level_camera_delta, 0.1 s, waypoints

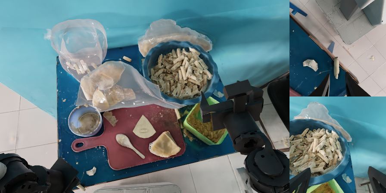R 209 401 189, -6 38 92, 94 -30 18, 89. L -176 529 -41, 19 97 -13, -53 -1 -85, 24. Camera 569, 3 92 39, 100 -3 0

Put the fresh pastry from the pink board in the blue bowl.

R500500500500500500499 L504510502500500500501
